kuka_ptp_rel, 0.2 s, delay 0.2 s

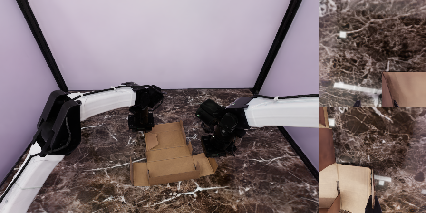R joints 46 100 66 -47 4 32, 260 -183 46, 15 6 -99, 15 -99 -3, 1. L joints -41 143 125 -66 -11 -49, 404 87 16, 20 7 -98, 15 -99 -4, 31. Camera -87 1 580, 76 0 -65, 0 -100 -1

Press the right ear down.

R: GRIP(0.0)
L: PTP_REL {A1 0.11, A2 -0.25, A3 -0.44, A4 0.41, A5 0.24, A6 -0.16}
L: GRIP(30.0)
